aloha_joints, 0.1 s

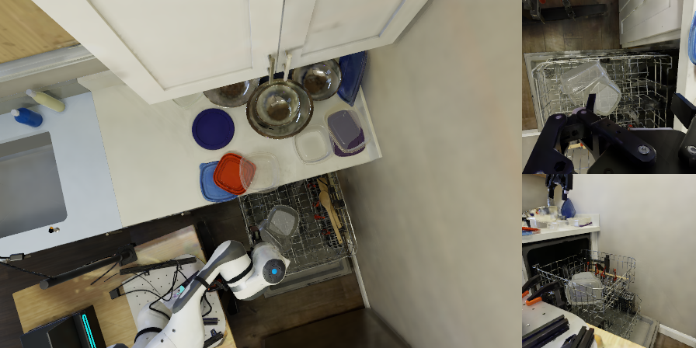R joints 18 -16 0 -137 13 118 20, 400 177 165, -12 15 -98, 14 98 14, 88. Camera 472 317 1425, 3 8 -100, 94 -35 0
[0.314, -0.286, 0.003, -2.398, 0.220, 2.055, 0.356, 1.00]

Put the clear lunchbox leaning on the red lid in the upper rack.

[0.365, -0.022, 0.069, -2.160, 0.263, 2.136, 0.585, 1.00]
